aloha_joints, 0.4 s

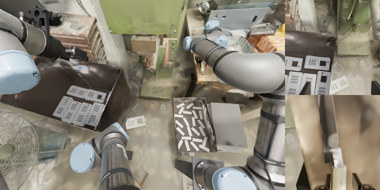R joints -79 -138 -67 -74 81 16, 750 -327 23, -11 -18 -98, -6 -98 19, 36. L joints -45 -52 -111 -85 70 41, 373 352 430, 49 0 -87, 0 -100 0, 88. Camera 64 -9 760, 44 15 -88, 15 -98 -9
[-0.780, -0.908, -1.938, -1.489, 1.214, 0.711, 1.00, -1.373, -2.404, -1.168, -1.293, 1.413, 0.282, 0.41]

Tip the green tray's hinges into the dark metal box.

[-0.780, -0.908, -1.938, -1.489, 1.214, 0.711, 1.00, -1.370, -2.338, -1.058, -1.464, 1.420, 0.278, 0.52]
